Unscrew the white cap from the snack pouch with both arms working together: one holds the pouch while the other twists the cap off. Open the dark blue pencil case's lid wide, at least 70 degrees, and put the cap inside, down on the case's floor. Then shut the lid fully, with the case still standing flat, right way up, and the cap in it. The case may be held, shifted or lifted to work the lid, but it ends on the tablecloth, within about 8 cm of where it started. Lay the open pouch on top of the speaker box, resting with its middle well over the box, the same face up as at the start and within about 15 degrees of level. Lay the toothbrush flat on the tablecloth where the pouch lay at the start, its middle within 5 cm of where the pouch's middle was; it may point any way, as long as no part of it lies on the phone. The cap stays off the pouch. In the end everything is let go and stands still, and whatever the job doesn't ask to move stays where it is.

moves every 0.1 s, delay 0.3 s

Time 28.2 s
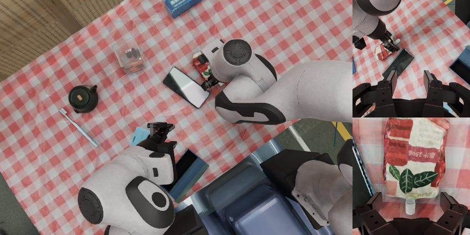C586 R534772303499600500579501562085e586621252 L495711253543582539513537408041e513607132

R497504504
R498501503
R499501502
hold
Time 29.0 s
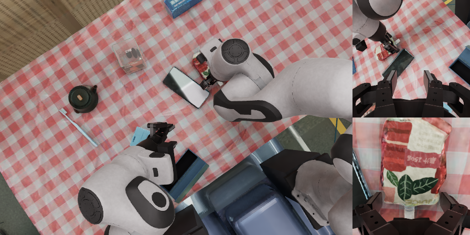C586 R534774304499600500579501562085e585623254 L495711253543582539513537408041e513607132

R500501500500500500481
R500501500500500500481
R500501500500500500481
R500489500499502499490
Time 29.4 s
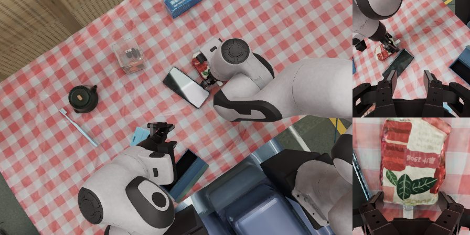C586 R534774305499600500579501562079e586622253 L495711253543582539513537408041e513607132

R500478500497504499490
R497461496493510500490
R493453493490514500490
R489460487487517500490
R485469484486519500490
R484478482485519500490
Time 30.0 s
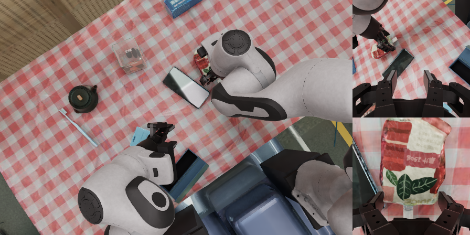C586 R533762304499600492586505550079e589619250 L495711253543582539513537408041e513607132

R484478483485519500490
R483477483486519500490 L501500503503501501500
R483478483486519500490 L502501507506503502500
R484479482486519500490 L503502513509504503500
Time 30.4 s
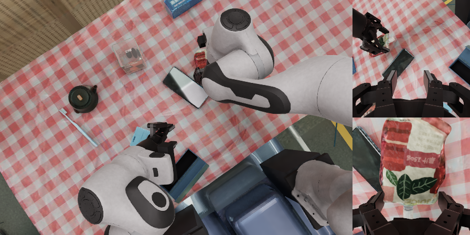C586 R527752297495596472597511522079e592616247 L495711253543582539513537408041e512607132

R483478483486519501490 L503503515511505504500
R483478483486519501490 L504505520513507505500
R483478482486520500490 L506506522514508506500
R483478482486520500490 L507510526514507505500
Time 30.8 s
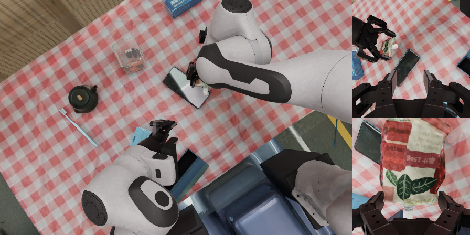C586 R520744291485589456599512491079e593616247 L496711257541579546506548412041e510606134

R483478482486519500490 L509513528513506505500
R484479483487517501490 L509517525508504503500
R486481485489516501490 L509518522504502502500
R489485488491513501490 L508516518
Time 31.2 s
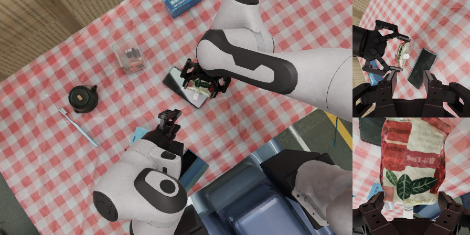C586 R513737284471579446592506460079e594615246 L500714266541572556492564424041e507605141

R493487490493509500490 L507515515
R496492494497504500490 L507513512
R498495497 L505510511
R499496498 L503508508
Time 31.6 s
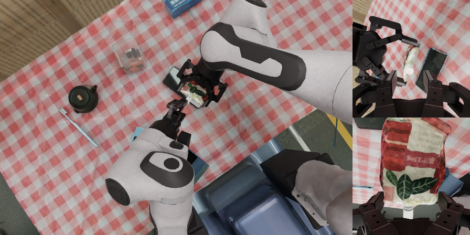C586 R508732280461571442582499443079e595614245 L504721273541571557490566426041e506605153

R500497499 L502505505
R500497499 L501503504
R500497499 L501503503
R499497499 L501503502
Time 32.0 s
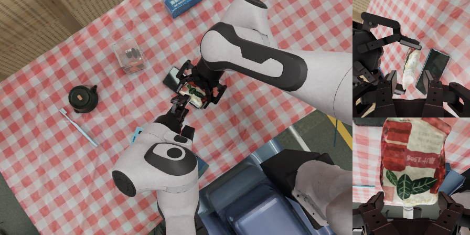C586 R508731279460571442582499443079e596614244 L505724276541571557490566426041e507605159

R500498499 L501502502
hold
hold
hold
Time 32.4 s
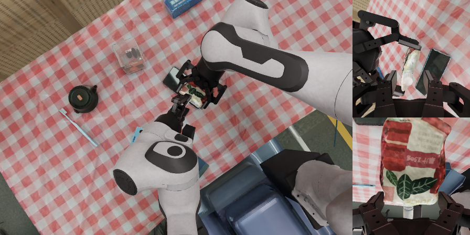C586 R508731279460571442582499443079e596613244 L506725276541571558490566426041e507605160

hold
hold
hold
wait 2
L498498500500500500460
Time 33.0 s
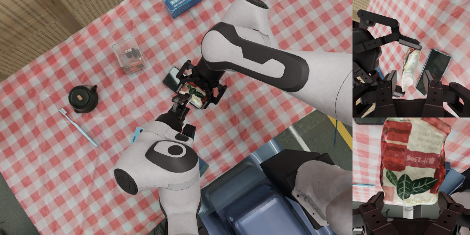C586 R508731279460571442582500443079e596613244 L506725277541571558490566426041e507605160

L496497501500500500460
L497498500500500500464
L500499499500500499473
L501499499495492492483
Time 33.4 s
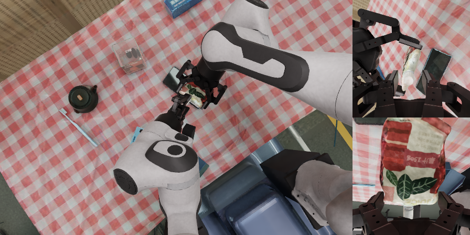C586 R508731279460571442582500443079e596613244 L505724277541571558490567426027e507605160

L501499499490483485486
L501499499484473477486
L501499500480465471486
L501499500479464471490
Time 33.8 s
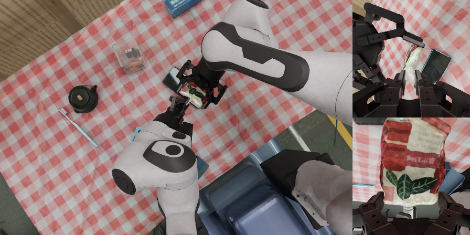C586 R508731279460571442582499442079e596613244 L505724277541570558507561421015e507605160

L501499500487478482490
L501499500487478481490
L501498500490482484490
L500498500487478482490
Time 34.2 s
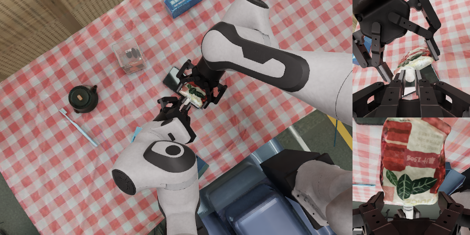C586 R508731279460571442582500442079e596613244 L505724277540571558560528425015e507605160

L500498500489482485490
L500497500487478482490
L500497500490482485490
L500497500487477482490
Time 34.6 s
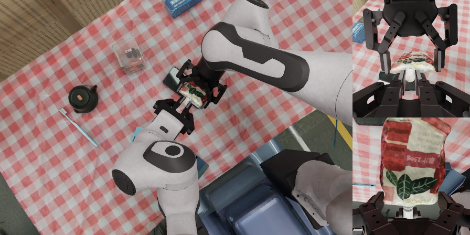C586 R508731279460571442582500442079e596613244 L505724277541571558583498445015e507605160

L500497501489481485490
L499497501487477481490
L499498501490482485490
L499497500487477481490
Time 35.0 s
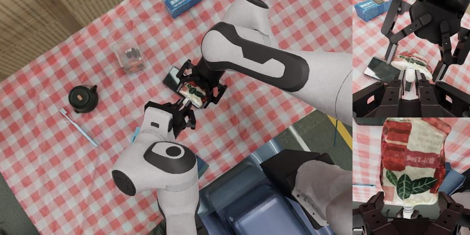C586 R508731279460571442582500442079e596613244 L505724276540571558592468475015e507605160

L499497500481467473490
L498496499480466472490
L497495498482470475490
L496495498491484487490
